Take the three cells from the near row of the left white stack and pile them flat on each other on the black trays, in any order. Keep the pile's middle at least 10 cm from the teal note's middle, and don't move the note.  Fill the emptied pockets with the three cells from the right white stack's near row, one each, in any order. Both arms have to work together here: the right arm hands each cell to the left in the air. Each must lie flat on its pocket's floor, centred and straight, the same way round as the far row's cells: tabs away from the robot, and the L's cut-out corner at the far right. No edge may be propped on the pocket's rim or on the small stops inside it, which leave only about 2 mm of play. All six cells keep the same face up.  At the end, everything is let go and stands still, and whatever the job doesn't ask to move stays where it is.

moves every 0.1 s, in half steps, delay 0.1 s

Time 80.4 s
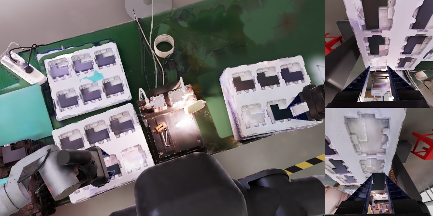C574 R611736312466594491522499403038e629660258 L455733265521598507463501593053e389650218

R435498481500498508490 L513486511497500512500
R437498481500496508490 L513488511497502512500
R433496481500496508490 L510490510497500512500
R437496483500496508490 L510492508497500512500
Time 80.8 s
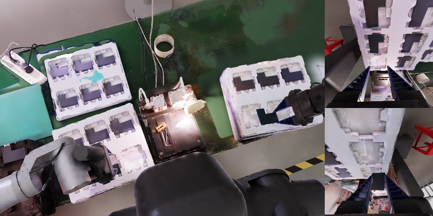C574 R599736308462592490523499403038e629661254 L458731267513599505464500593053e391653227

R437498481498496508490 L510494508497500512500
R433498479498498508490 L510494510496500510500
R435498479500498508490 L508494508496500510500
R437498479500496508490 L508494506496500510500e522514541
